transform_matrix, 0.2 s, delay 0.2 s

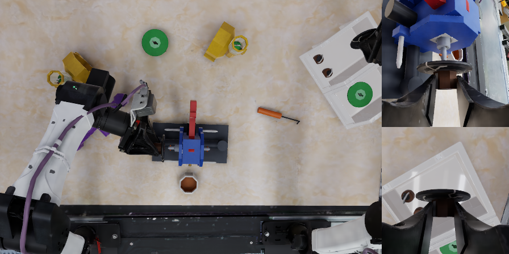R 526 -422 113, 56 8 -82, 11 -99 -2, 28. L 275 92 94, -36 -89 -27, -63 2 77, 28. Camera 401 23 783, -11 -3 -99, 0 -100 3
right matrix: 0.819 0.114 0.563 0.526 0.084 -0.993 0.080 -0.422 0.568 -0.018 -0.823 0.113; gripper: 0.028
left matrix: 0.683 -0.634 -0.364 0.275 -0.455 0.021 -0.890 0.092 0.572 0.773 -0.274 0.094; gripper: 0.028

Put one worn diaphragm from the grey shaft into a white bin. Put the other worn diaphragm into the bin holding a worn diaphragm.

right matrix: 0.817 0.091 0.569 0.529 0.073 -0.996 0.055 -0.425 0.571 -0.003 -0.821 0.110; gripper: 0.000
left matrix: 0.682 -0.634 -0.364 0.275 -0.456 0.021 -0.890 0.092 0.572 0.773 -0.275 0.094; gripper: 0.000
